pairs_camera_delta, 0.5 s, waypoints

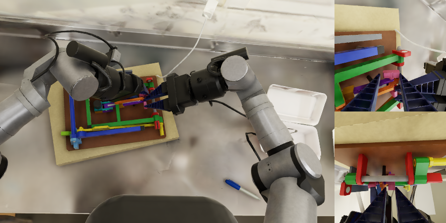R -60 -27 824, -85 24 47, 11 95 -28, 20. L -80 -53 843, 47 7 88, 86 -26 -44, 40. Camera 878, 14 -32 -94

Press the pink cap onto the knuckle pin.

R: position x=+19 y=-10 z=-10 rotation rx=+0.2 ry=+4.7 rz=-1.7 grip=-1 | L: position x=-15 y=-3 z=-37 rotation rx=-2.2 ry=-1.0 rz=-2.7 grip=+1
